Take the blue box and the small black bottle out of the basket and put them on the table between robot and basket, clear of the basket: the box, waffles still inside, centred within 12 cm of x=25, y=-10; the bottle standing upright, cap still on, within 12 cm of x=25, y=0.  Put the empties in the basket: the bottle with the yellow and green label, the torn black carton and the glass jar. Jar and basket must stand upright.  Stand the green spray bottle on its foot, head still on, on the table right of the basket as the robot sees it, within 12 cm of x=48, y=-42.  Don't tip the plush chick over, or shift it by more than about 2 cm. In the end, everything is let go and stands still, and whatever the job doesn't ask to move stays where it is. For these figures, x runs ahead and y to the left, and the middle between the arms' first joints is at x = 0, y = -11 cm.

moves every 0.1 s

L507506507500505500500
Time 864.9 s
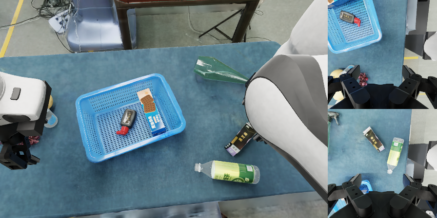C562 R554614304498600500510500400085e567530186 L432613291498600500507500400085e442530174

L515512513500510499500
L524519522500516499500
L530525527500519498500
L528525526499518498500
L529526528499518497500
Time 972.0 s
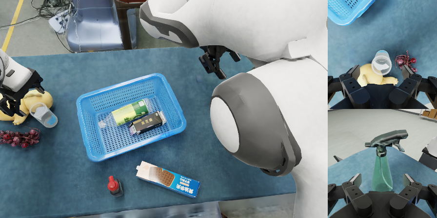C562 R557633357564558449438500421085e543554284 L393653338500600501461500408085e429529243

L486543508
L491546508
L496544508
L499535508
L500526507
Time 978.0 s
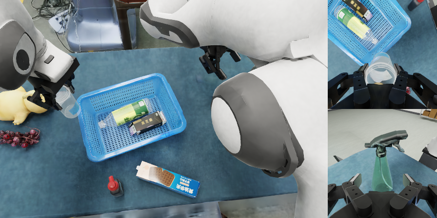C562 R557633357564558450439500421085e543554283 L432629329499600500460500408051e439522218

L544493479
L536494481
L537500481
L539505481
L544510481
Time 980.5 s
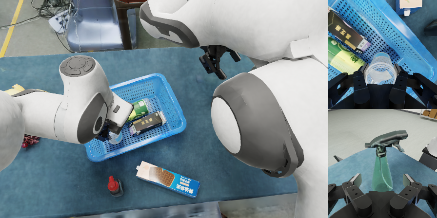C562 R557633357564558450439500421085e543554283 L458667320500600499459499409051e443526236

L497512499
L497510499
L497507499
L497504500
L497502500
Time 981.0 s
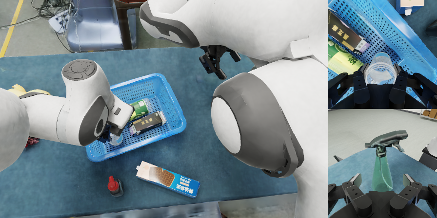C562 R557633357564558450439500421085e543554283 L458669320500600499459499409051e443527238

L497502500
L497502500
L497502499
L498501499
L499501499
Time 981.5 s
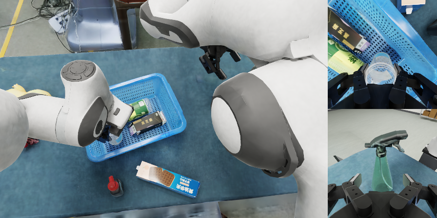C562 R557633357564558450439500421085e543554283 L458669320500600500459500409051e443527238

L499501499
L499501499
L499501499
L499501499
L499501499
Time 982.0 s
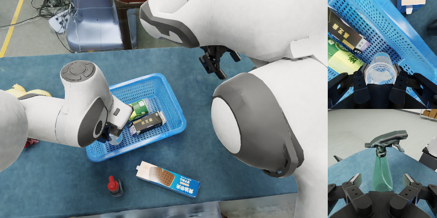C562 R557633357564558450439500421085e543554283 L458669320500600501459501409051e443527238

L499501499
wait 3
L499501499499500500534
L499501499499500500534
L499501499499500500534
L500500500499500500527
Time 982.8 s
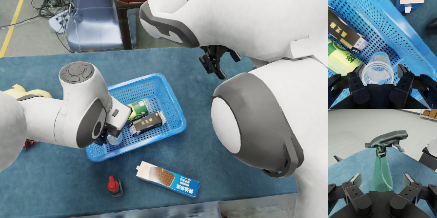C562 R557633357564558450439500421085e543554283 L457670319500600500460500409071e442526238

L503499502500501500518
L504499502500501500509
L504499502
L503499502
L503499502
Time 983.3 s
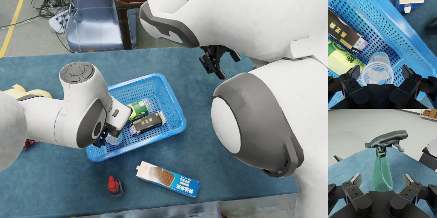C562 R557633357564558450439500421085e543554283 L457670319500600500459500409085e442527238

L502499502
L502499501
hold
hold
L500490497
L500481495
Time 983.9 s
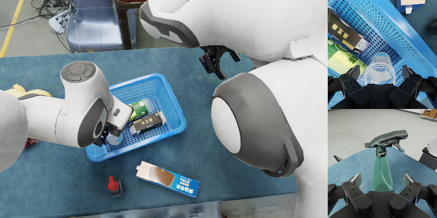C562 R557633357564558450439500421085e543554283 L458669320500600501459501409085e443526237

L500467495
L500456495
L501443495
L502435494
L501433494
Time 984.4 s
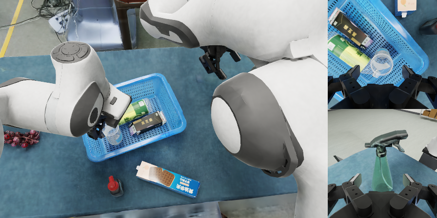C562 R557633357564558450439500421085e543554283 L457654321499600500459500409085e443523227

L500434495
L500453494
L501473493
L501489492
L501498492498501498500
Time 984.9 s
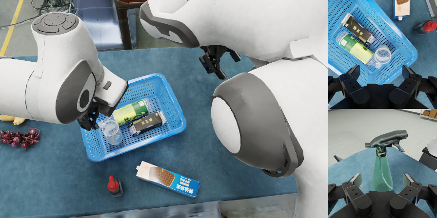C562 R557633357564558450439500421085e543554283 L457640322498600502459501409085e443522217

L501500492498501498500
L502499493498501498500
L501499494
L500499495
L499498497
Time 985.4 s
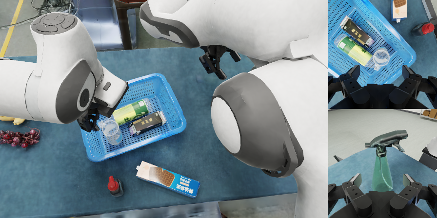C562 R557633357564558450439500421085e543554283 L458641320500600500459500409085e443522217

L499498498
L499498498
L499499498
hold
hold
